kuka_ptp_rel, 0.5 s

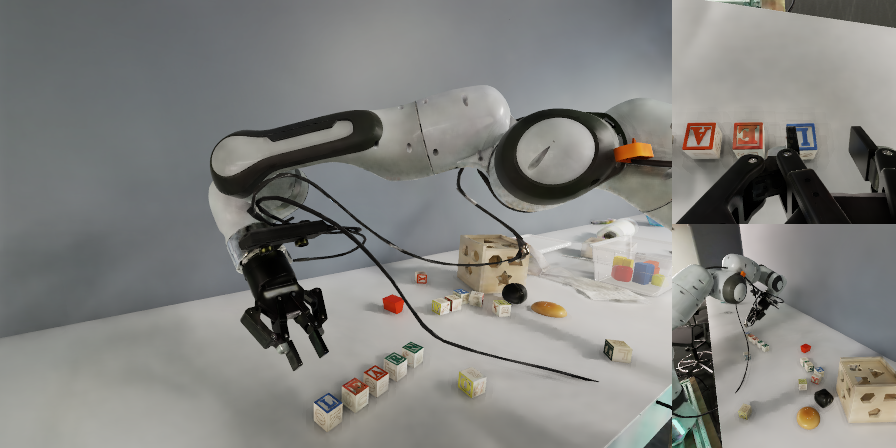R joints 17 55 14 -53 12 65 32, 486 329 94, -74 1 -67, 0 100 2, 42. Camera 142 590 372, 73 -66 -19, -67 -74 1

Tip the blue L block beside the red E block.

PTP_REL {A1 0.27, A2 -6.07, A3 -0.19, A4 -7.16, A5 -2.53, A6 7.83, A7 -0.45}
GRIP(42.4)
